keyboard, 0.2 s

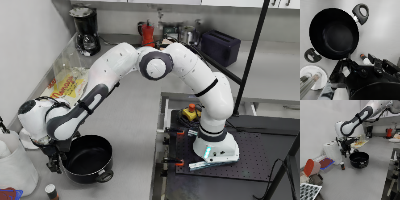R -378 942 686, 17 98 -1, 3 -1 -100, 71. Camera 1108, 0 64 77, 100 0 0

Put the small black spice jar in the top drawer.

> a10 f2 s13 q1 x1
